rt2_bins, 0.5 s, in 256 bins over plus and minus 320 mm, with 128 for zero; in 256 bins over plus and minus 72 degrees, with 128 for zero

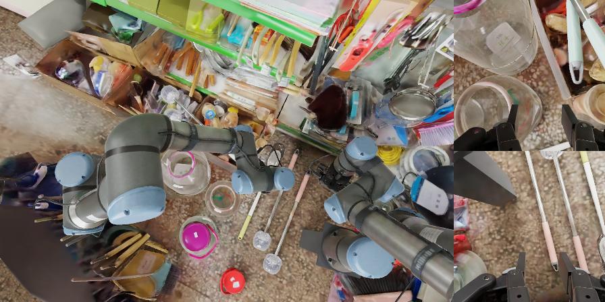R 223 -373 441, -24 -4 -97, 38 91 -13, 35. L 178 -46 367, 7 43 -90, 86 -48 -17, 46. Camera -11 -34 1509, 23 7 -97, 28 -96 0

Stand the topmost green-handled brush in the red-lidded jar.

0 145 99 169 129 115 111 153 174 130 121 137 120 148 122
